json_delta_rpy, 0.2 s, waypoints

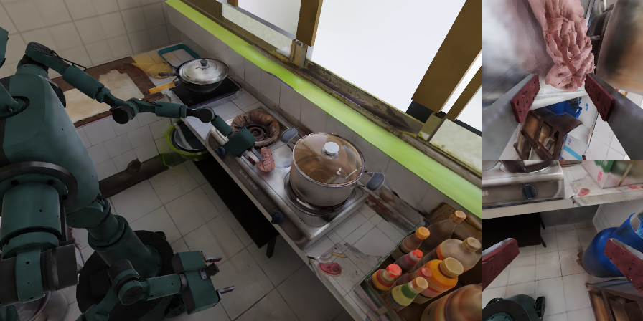R 329 -425 145, 79 -1 -61, -3 -100 -3, 86. L 653 -56 122, 45 -66 -60, 34 -49 80, 46. Camera 252 -697 963, 30 59 -75, 89 -46 -1

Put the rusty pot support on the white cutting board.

{"right": {"rotation": {"roll": 0.1, "pitch": 0.0, "yaw": -0.1}}, "left": {"position": {"x": -2.0, "y": 5.2, "z": 7.1}, "rotation": {"roll": 0.1, "pitch": -0.1, "yaw": 0.0}}}
